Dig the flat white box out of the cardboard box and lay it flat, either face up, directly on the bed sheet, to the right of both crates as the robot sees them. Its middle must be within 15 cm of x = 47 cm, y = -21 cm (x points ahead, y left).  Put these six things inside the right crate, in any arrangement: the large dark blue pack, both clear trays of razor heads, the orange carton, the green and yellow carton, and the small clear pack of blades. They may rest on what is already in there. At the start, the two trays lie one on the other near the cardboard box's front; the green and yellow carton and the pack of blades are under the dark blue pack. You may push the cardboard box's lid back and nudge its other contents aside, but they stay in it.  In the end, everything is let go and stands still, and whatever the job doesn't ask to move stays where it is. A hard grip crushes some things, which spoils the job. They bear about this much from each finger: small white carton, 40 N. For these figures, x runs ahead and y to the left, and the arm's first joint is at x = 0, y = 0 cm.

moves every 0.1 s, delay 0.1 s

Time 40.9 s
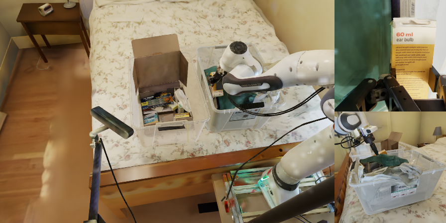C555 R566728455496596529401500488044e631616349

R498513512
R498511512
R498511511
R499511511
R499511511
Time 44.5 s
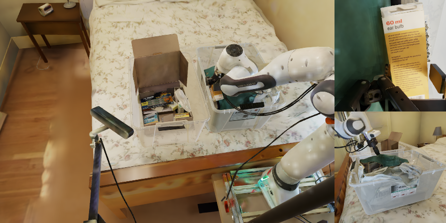C555 R567733459498596527401501490056e628617355

R482426481502489500500
R467434484502482498500
R455455489502477497500
R449472495501475496500
R446484501500473496500
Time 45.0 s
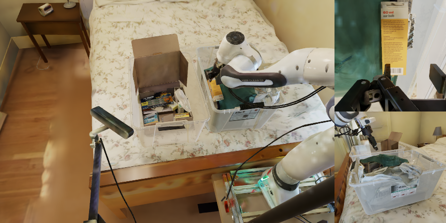C555 R561714453499596528404507474056e632616346

R445488505500473495500
R444489507500473495500
R443487508501473495500
R442486508501472495500
R442485508501472494500
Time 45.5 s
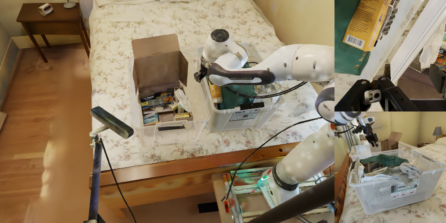C555 R545713453498596527419515444056e626617353

R443486508502472494500
R443487508502472494500
R444490508502472494500
R444492508502472494500
R445495508502473495500
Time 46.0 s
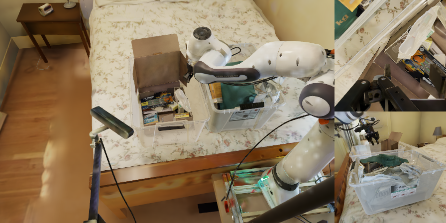C555 R529712454498596527444521420056e617621360

R445497508502473495500
R445500508502472495500
R445502508502472495500
R445505508502472495500
R446508508502472495500
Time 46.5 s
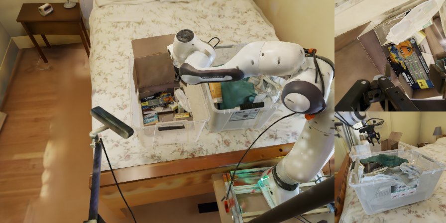C555 R514717456499596527477526406056e608627368

R448514509502474496500
R451519509502476497500
R457517509502480498500
R462521509502484500500
R467523510503488502500
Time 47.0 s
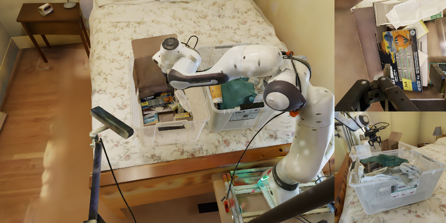C555 R502728458500596526507526404056e599635376

R470523509503490503500
R473514508503492504500
R475509507503494505500
R477504507503495505500
R479502506503496505500
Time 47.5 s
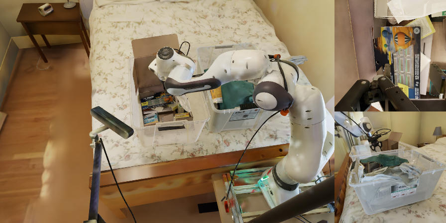C555 R498741460500596527517527405056e594642380

R480500505503496506500
R480498505503496506500
R481494505503497505500
R483493505503497505500
R483493505503497505500
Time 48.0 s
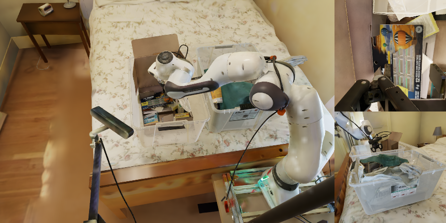C555 R497746460499596527519527406056e592644382

R482493505503497506500
R482494505503497506500
R483493504503498505500
R484491503503498505500
R484488503503498505500
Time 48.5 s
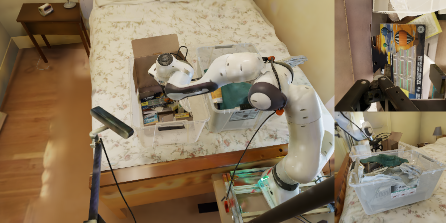C555 R496749461499596528520528406056e592645383

R483486503503498505500
R484485503502499505500
R484485503502499505500
R484485503502499505500
R486487502502499505500
R491491500501499503500
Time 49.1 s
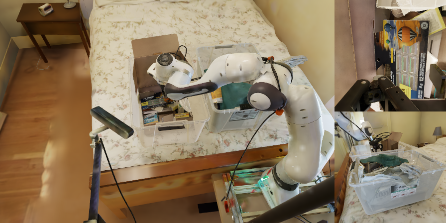C555 R494748462496595529520530407056e591645383

R496495499
R499497499
R501499499
R501499498
R501500498
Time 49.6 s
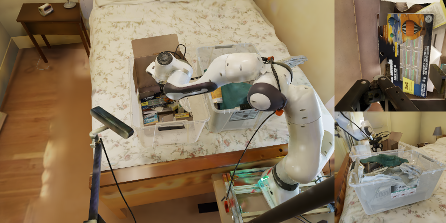C555 R492746462494595530520531407056e591646383

R501500498
R501500498
R501500498
R501500498
R502500498
R502500499
R501512495502499502500
R500525491505499504500
R500538488508498506500
R502545487510498506500
R502546489510499505500
R500545491509499505500
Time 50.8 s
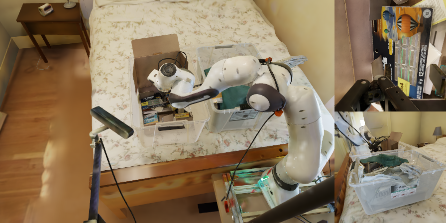C555 R491756459487592536521538410056e590646382

R497540499507500504500
R495536506505500503500
R493533512503501502500
R492531516503501501500
R489527517503501501500
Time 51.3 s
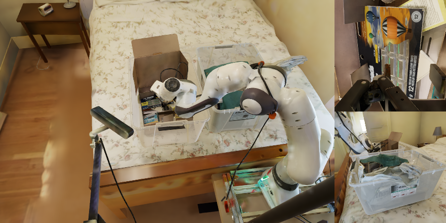C555 R492770457484590540521543412056e586650382

R487525517503501501500
R487519514503501501500
R489513511503500501500
R490508509503500501500
R492505507
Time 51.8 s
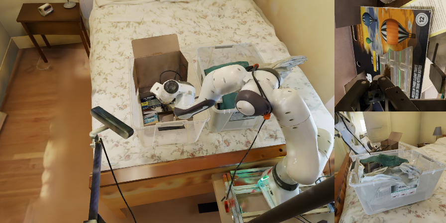C555 R490776460484590540521543412056e584655384

R493504507503501501460
R493504506503501501460
R494505505502501501460
R495504503501500500460
R496504502500500500462
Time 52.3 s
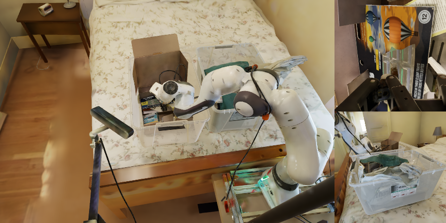C555 R489776462484589542520545413039e583656384

R496504502500500500462
R496504502500500500462
R496504502
R496504502
R496505502
R496505502
R496505502
R497505502
R497503502
R497501501
R497499501
R497497501
R497495501
R497493501
R497491501
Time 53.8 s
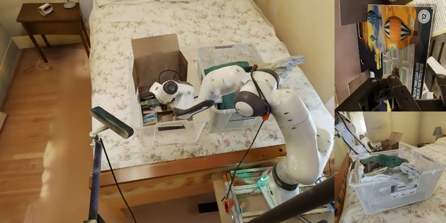C555 R489776462483589542520545413037e583656384

R498490500
R498490500
R499489499
R499489499499500500467
R500489498499500500469
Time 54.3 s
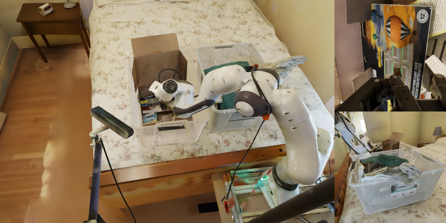C555 R488773463483589543520546413032e583656384

R500488498499500500470
R501487497499500499470
R501486497498500499471
R501485496498500499472
R502485496498500499474
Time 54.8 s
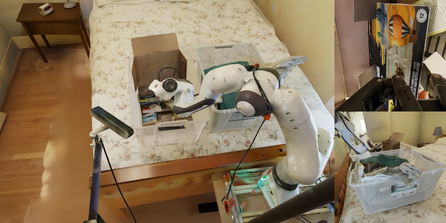C555 R488771463483588544520547414026e584654384

R503485496498500499475
R503485495497500499477
R503486494497500499478
R504483493497499499479
R504480492497499499481
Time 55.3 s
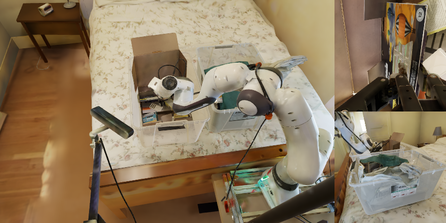C555 R487766464483588545518548414017e585652383

R506468491497499498486
R508458490497499498493
R509450486497499497500
R510446483497499497500
R511444481497499498500
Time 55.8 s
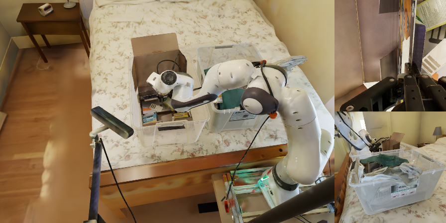C555 R486756464482588545518548414003e587648382

R513443480497499498500
R514459482497499498498
R515475485497498498498
R515490487496498497498
R515498489496499497498
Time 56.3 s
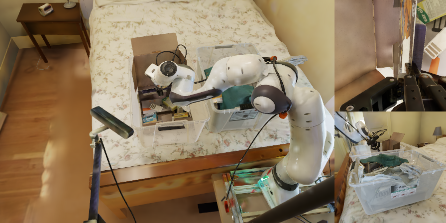C555 R485740461482587545518548414003e592641378

R513499490496499497498
R512498491497499498498
R510496492498499498498
R508495494
R505496496
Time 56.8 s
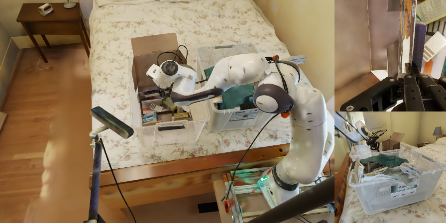C555 R488741459483589543519546413003e593640377

R502498498
hold
R499502501
R498502502
R498501502
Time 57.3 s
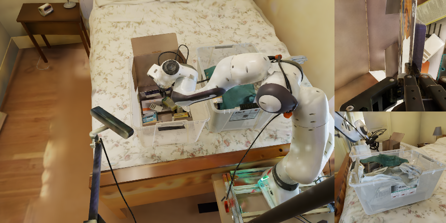C555 R489739458484589542520545413003e595638376

R498501502
R498501502
R498501502
R497501502
R497501502
R499485500497504500498
R502470498494508500498
R505447496490514499498
R508429493487518499498
R514421492486520500498
R518422492487521500498
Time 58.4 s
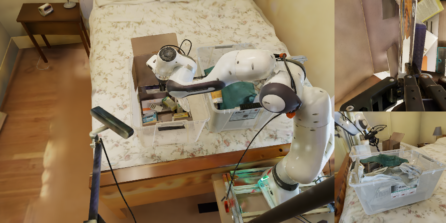C555 R491726457490593534506535407003e597636375

R526432495488523501498
R531442498490526502498
R536452500492527504498
R541458502493528504498
R546463503494529504498
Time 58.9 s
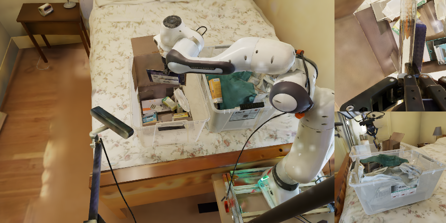C555 R501702455496597522478521405003e602631372

R549466504495530504498
R549470505497529505498
R549475506497529505498
R539484502498522503498
R539488504498522503498
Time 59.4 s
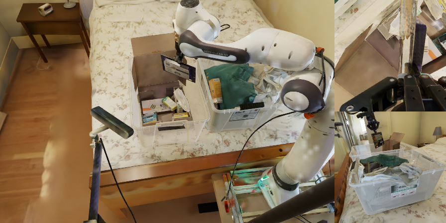C555 R517689459496598518447513416003e610626368

R540489507498524504498
R532493505499520503498
R535492508499521503498
R537492511499524504498
R541493516499527504498
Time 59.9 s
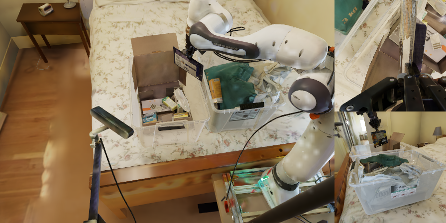C555 R528686463496598517428509431003e615623366

R545494520499529505498
R545496522499530505498
R544497522499530506498
R542498523500530506498
R541498523500530506498
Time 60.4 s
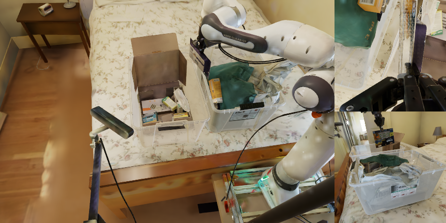C555 R543684472496598517409504459003e619622366

R540497524501530506498
R539497525501530506498
R538497526501530506498
R538498526501530506498
R536498527501530507498
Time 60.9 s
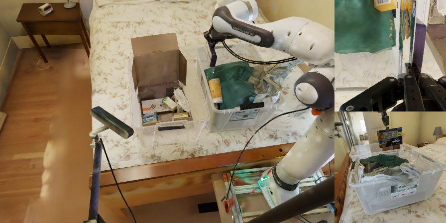C555 R559683482497598518400498494003e622622367

R534499528501530507498
R532500529500530507498
R529502530500530506498
R526503532500530506498
R524504535500530506498
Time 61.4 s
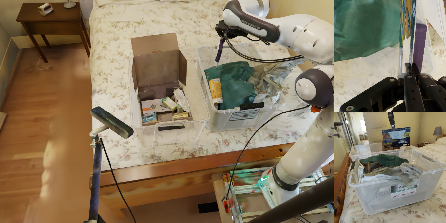C555 R573683491496598518405491529003e624622369

R522505536500530506498
R521505537501530506498
R520506537501530506498
R519506537500530506498
R518508537500530506498
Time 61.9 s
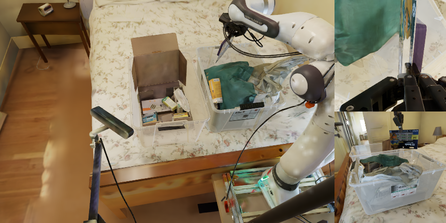C555 R582685501495598519421485560003e624624375

R518509537500530505498
R517514537499530505498
R517518537498530505498
R515526535497529504498
R513534533497528503498
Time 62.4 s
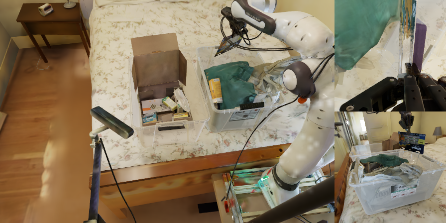C555 R589690512495598518448482583003e623629383

R509529526497522502498
R505533522497519502498
R503535520497517501498
R502540519496517501498
R502532518498514501498
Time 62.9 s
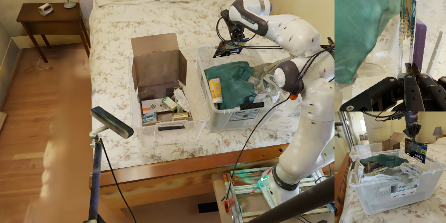C555 R593704518496599514470486594003e621635391

R502535518498511500498
R502537517498509500498
R502541516498508500498
R501534515499507500498
R501536515499505499498
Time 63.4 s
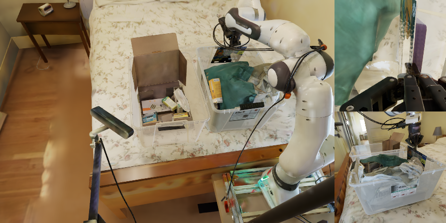C555 R593719521497600509479491597003e619642397

R501537515499504499498
R501542515498504499498
R500534514499504499498
R500537514499503499498
R499539513499503500498
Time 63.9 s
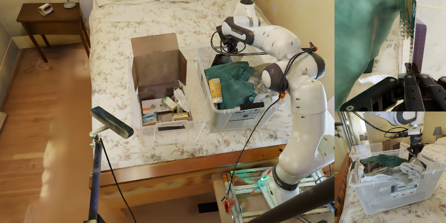C555 R594733523498600505480495598003e617648402

R499543513499503500498
R499535512
R500537512
R499537511500502500498
R499538510
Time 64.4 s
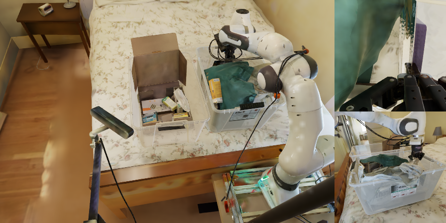C555 R595748524499600502481498598003e616655407

R499530510
R499527510500502500498
R499522509
R498519509
R498517508
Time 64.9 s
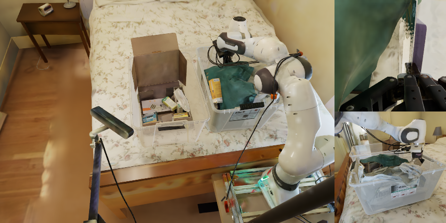C555 R595760525500600501481499598003e616661410

R498515508
R499510507
R499509507
R500512506
R500515506
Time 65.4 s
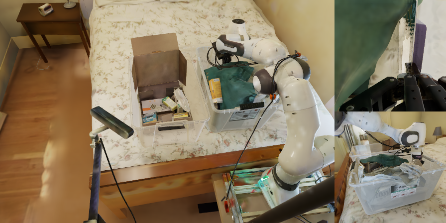C555 R595763526500600501481499598003e615663411

R500517506
R501518506
R502517505
R503516505
R503515505500502500524
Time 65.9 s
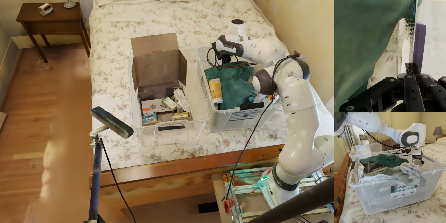C555 R594764526499600501481499598003e615664411

R503515505500502500524
R503514505500502500522
R501510506501502500512
R499505505
R498501503
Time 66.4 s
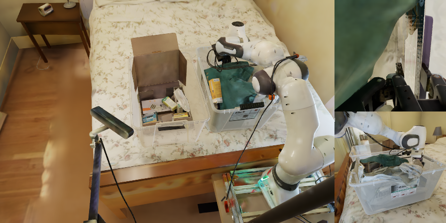C555 R595767527499600501481499598027e615666412

hold
hold
hold
hold
hold
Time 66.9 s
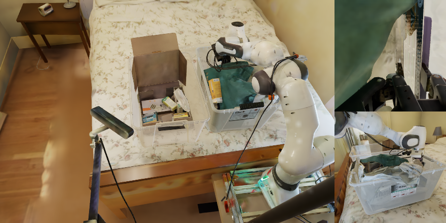C555 R594767527499600501483498598027e615666412

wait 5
R500485500
R500470500
R500447499
R500427498501500500500
R501412494502500500500
R503431490
